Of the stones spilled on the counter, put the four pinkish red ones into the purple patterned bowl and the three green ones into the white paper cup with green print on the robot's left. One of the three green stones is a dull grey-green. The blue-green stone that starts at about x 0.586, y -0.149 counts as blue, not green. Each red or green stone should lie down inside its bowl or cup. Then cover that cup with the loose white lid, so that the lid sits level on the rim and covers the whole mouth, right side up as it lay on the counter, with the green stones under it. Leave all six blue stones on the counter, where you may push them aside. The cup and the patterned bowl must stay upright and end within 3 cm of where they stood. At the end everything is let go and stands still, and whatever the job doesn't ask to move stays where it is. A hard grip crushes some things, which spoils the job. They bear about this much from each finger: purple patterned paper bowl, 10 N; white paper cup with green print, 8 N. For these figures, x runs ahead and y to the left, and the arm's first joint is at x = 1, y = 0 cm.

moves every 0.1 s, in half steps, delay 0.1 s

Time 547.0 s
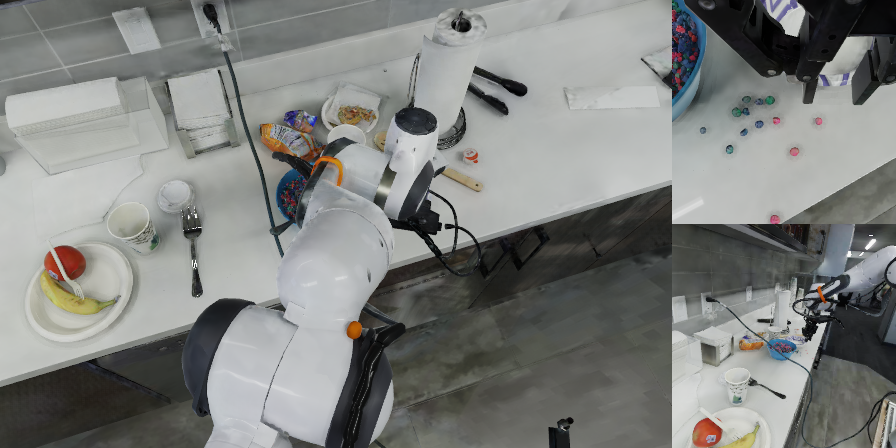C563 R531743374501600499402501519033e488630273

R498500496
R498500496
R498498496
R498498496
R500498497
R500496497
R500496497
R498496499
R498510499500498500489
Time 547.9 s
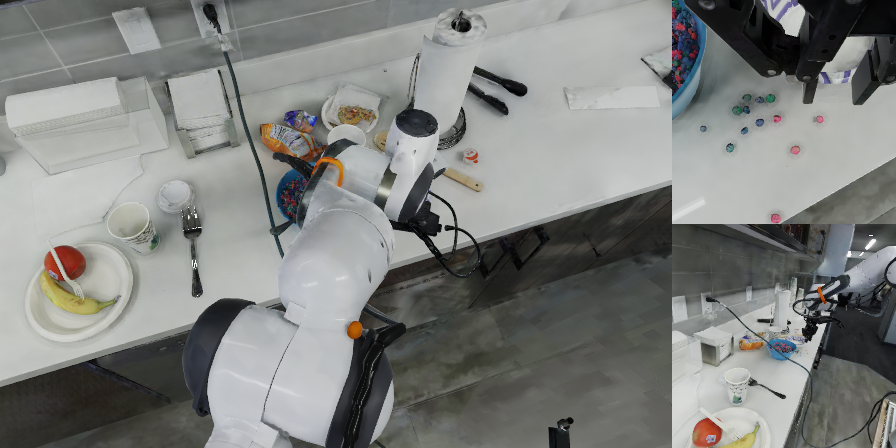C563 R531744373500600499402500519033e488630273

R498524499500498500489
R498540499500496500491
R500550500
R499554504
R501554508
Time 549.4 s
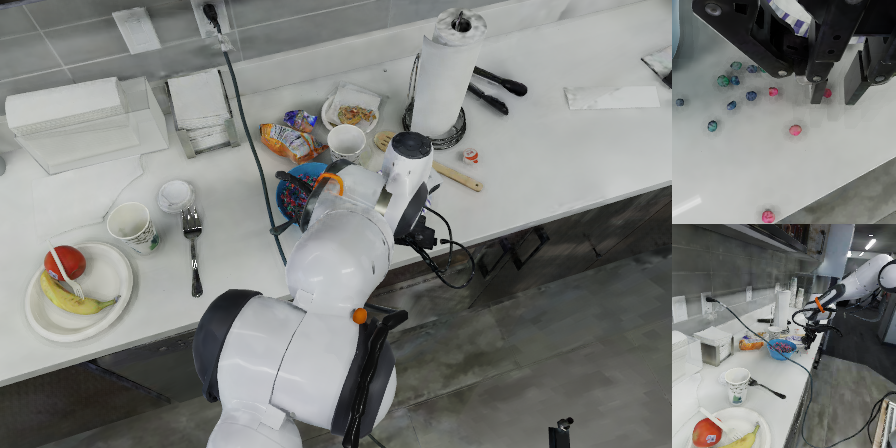C563 R531757372500600500401501517022e489634277

R498522509
R501522508
R501518508
R500516507
R498512509
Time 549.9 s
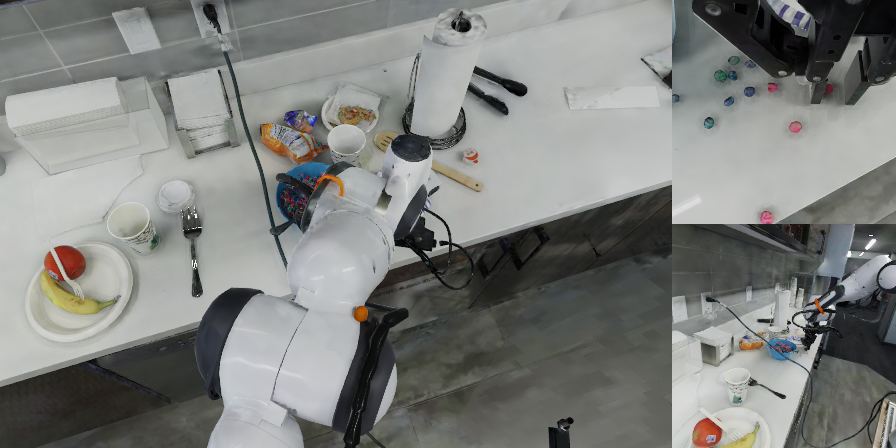C563 R531759372501600500401501517022e489634278

R498512509
R498510509
R498510509
R498510509
R501508508
R502504507
R504502508
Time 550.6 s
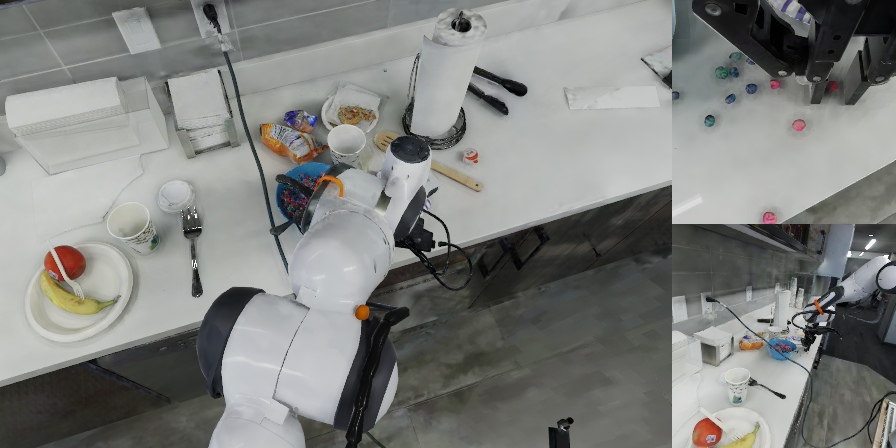C563 R531760372500600500401500517022e490635278

R502502507
R502502504
hold
hold
hold
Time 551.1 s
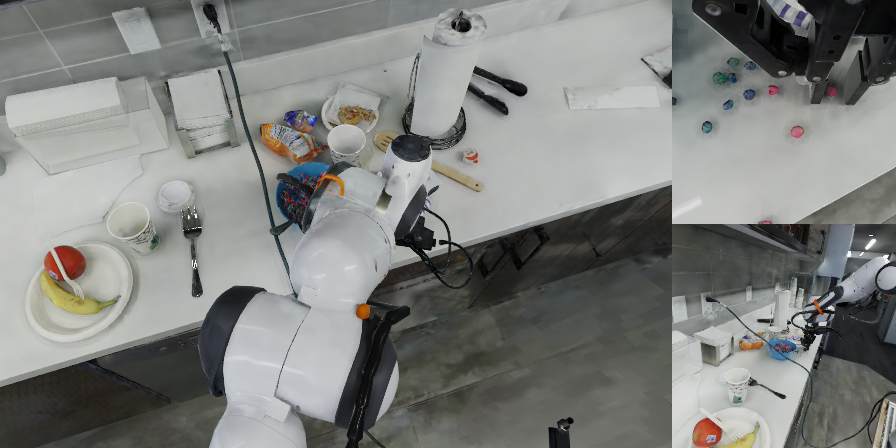C563 R531760373500600500401500517022e490635279

hold
R500502497500498500479
R500502497500498500479
R500502497500498500481
R502502497498500499490
R504502495498500499495
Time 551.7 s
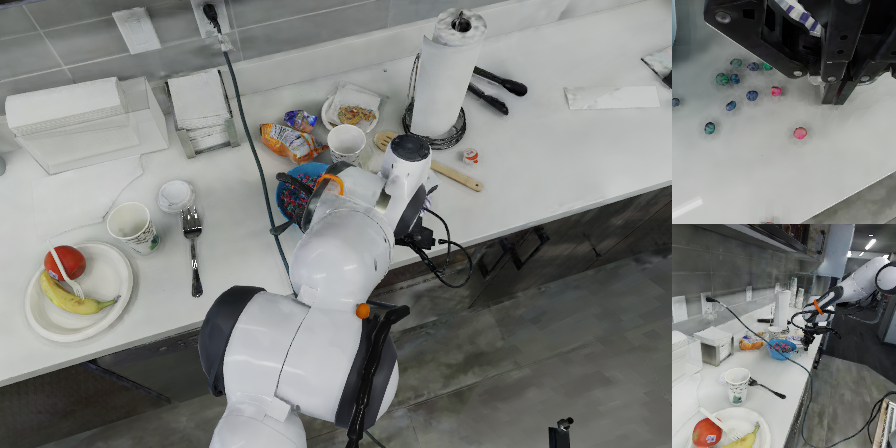C563 R531760374500600500401500516006e490635279

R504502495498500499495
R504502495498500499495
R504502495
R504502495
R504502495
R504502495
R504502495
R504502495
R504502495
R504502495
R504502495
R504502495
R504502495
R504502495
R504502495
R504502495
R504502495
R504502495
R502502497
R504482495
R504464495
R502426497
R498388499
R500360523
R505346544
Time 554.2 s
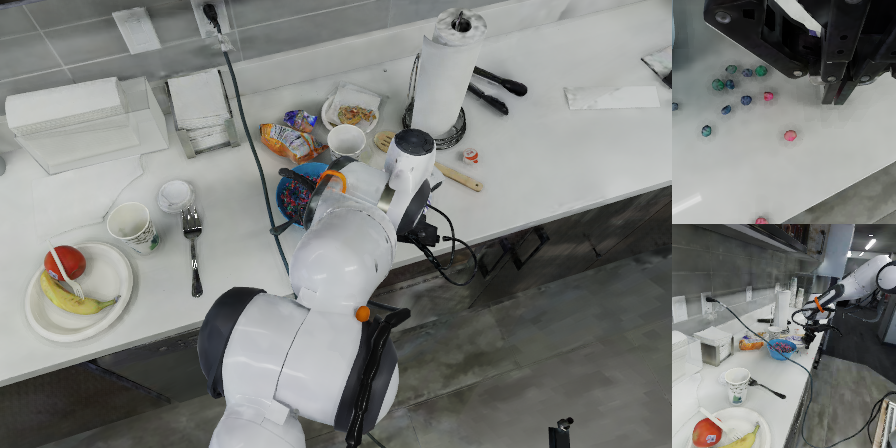C563 R533755373500600499401500516006e490635278

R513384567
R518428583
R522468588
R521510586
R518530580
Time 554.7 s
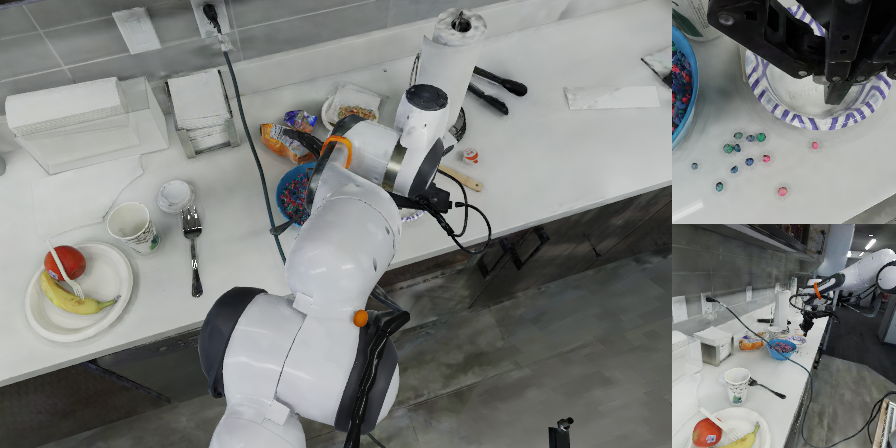C563 R536739383500600500401500515001e490635279

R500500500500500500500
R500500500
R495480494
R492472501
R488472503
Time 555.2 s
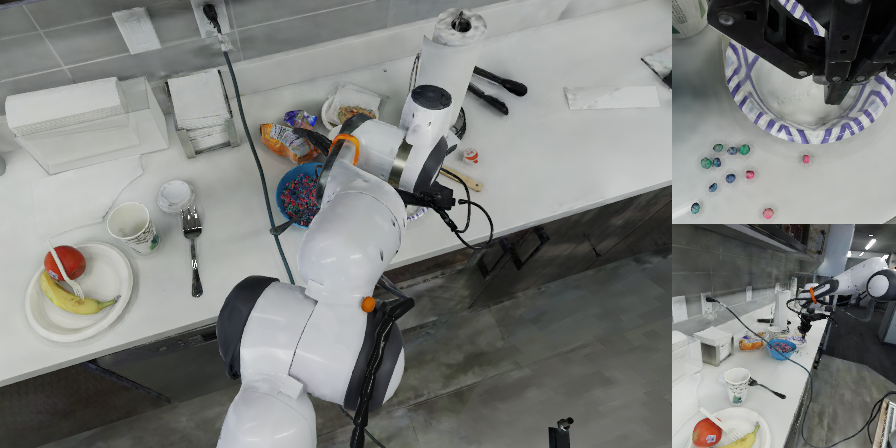C563 R539745386500600498401501516001e492641284

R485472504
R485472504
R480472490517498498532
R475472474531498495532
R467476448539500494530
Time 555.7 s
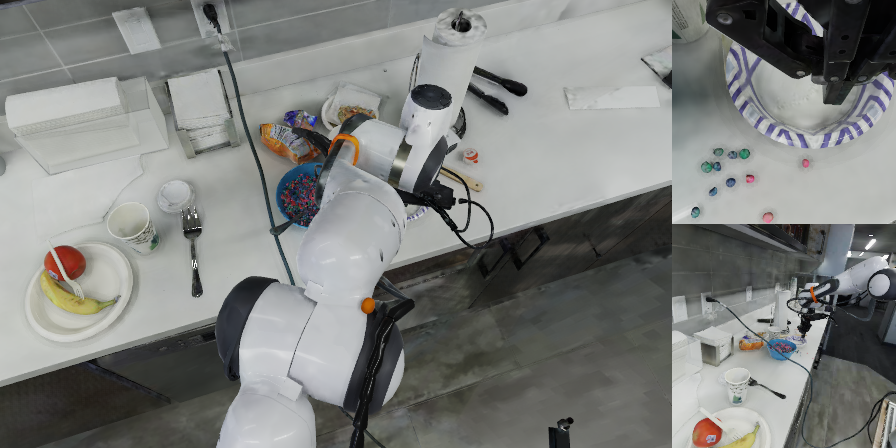C563 R539744388502600501401501516007e492640282

R461478426540500497521
R456480418536500499513
R459480422534500501500
R465480434533502499500
R469482445530502500500
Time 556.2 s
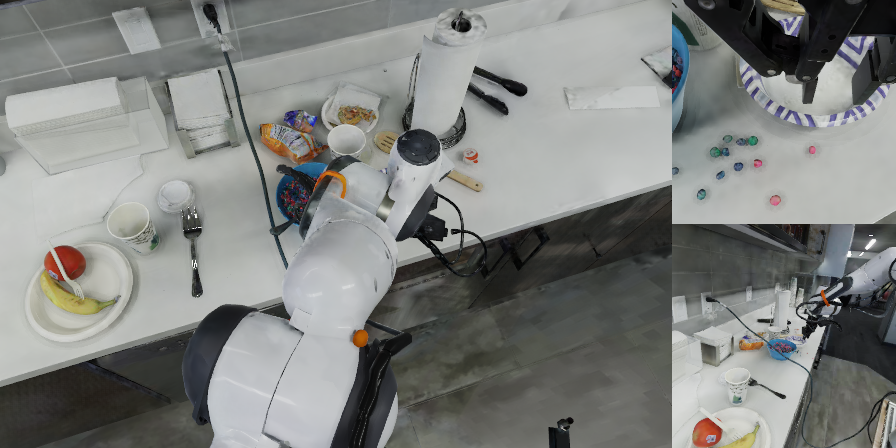C563 R536743380505597522401502515033e488628270

R475484454526502499500
R480484463520502500500
R485484469523502500500
R487484473527502497500
R487484473530502497500
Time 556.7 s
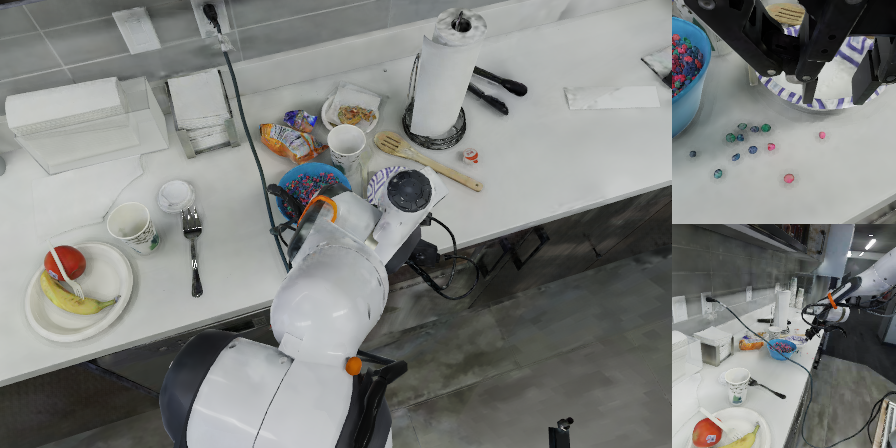C563 R532742374506593536401501516033e486623262

R490486473525502496500
R495486476517502498500
R499484482510502497500
R501484488507502498500
R502484491506502499500
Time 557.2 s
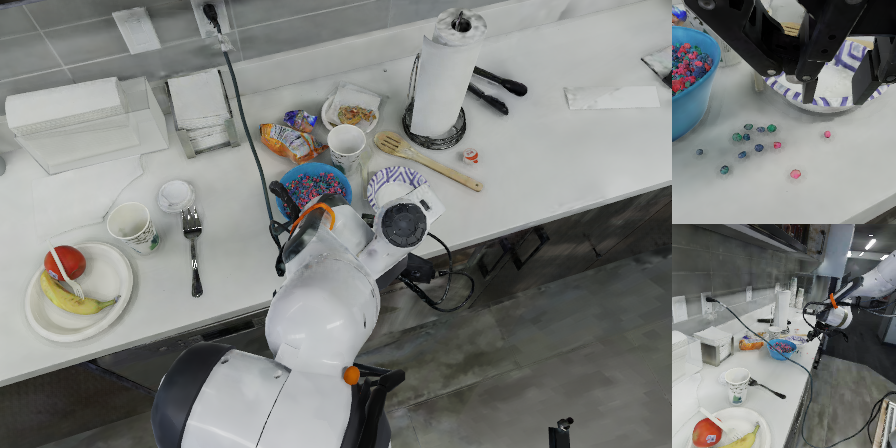C563 R531742372507589545401500516033e486621259

R500486493
R500488493
R499492494
R500496497
hold
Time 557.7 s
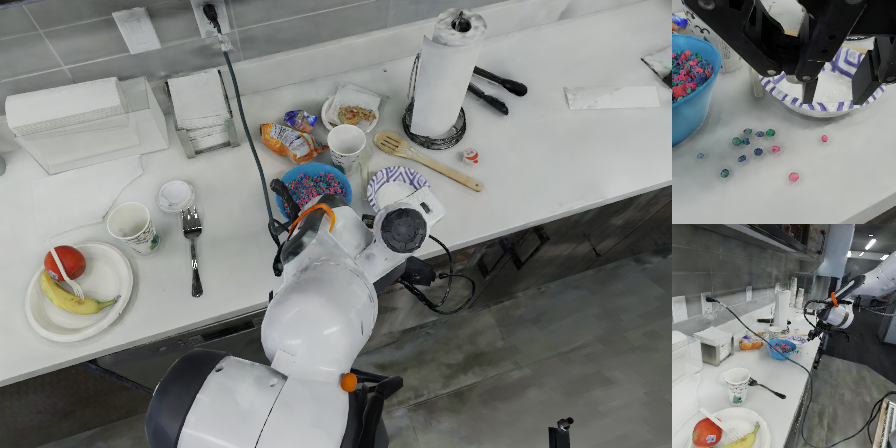C563 R531740371508588547401500517033e485620257

hold
hold
hold
R501514508500500500490
R504528515500500500490
R505544524500500500491
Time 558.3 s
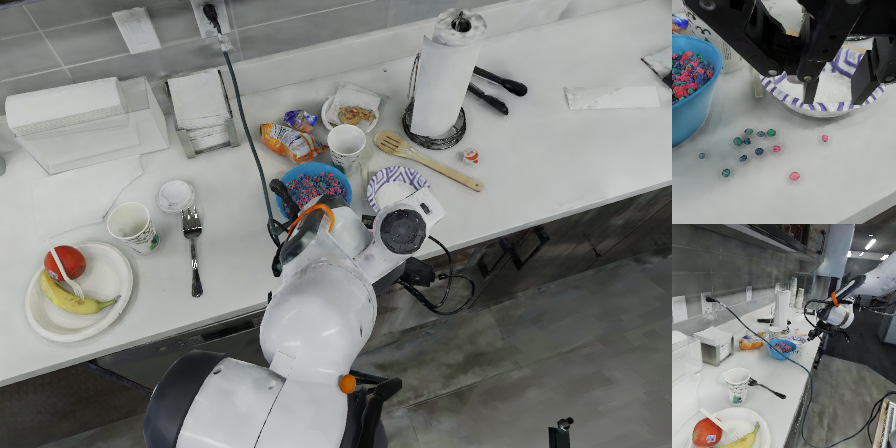C563 R531740371508588547401500517027e485620258

R507556530
R509558534
R510554540
R512544541
R511538538
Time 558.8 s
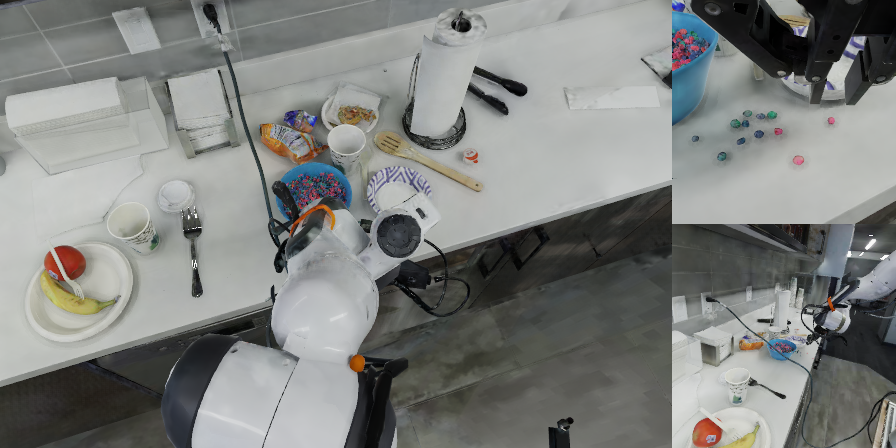C563 R531748372508588547401500517023e487623262

R511532536
R511528533
R511526533
R509524532
R509522532
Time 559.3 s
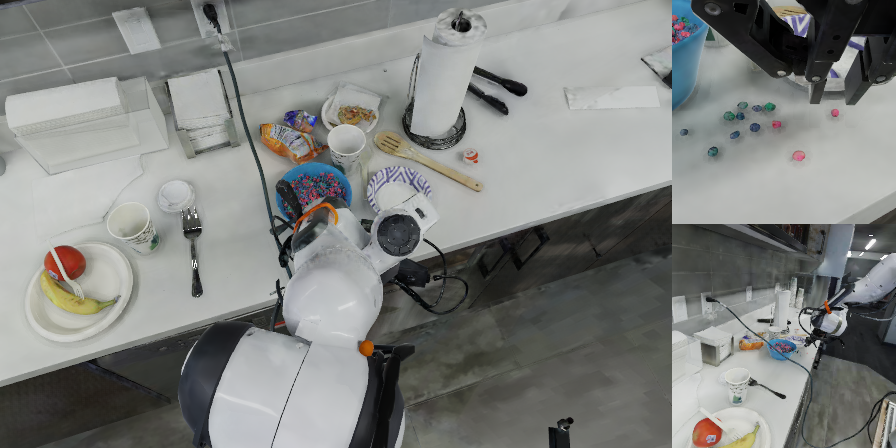C563 R531752375508588547401500517023e490626266

R509522529
R508520526
R508520526
R508518526
R508516523
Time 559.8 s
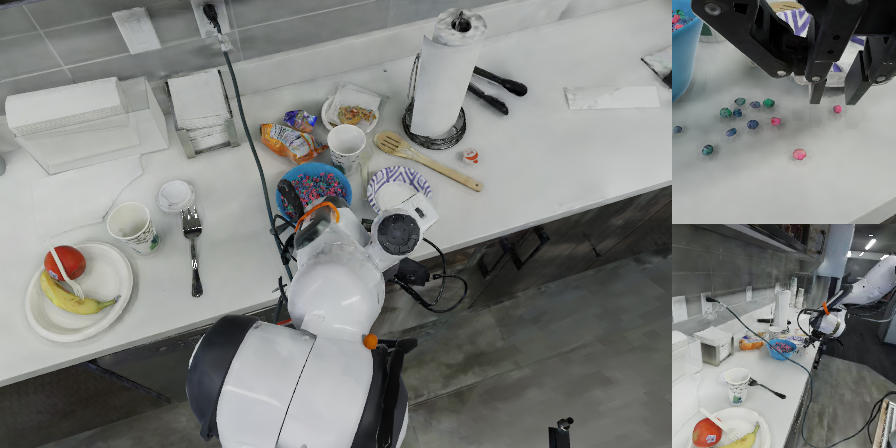C563 R531754376508588547401500517023e491627268

R508514523
R507512520
R507512520
R506510519
R506510519
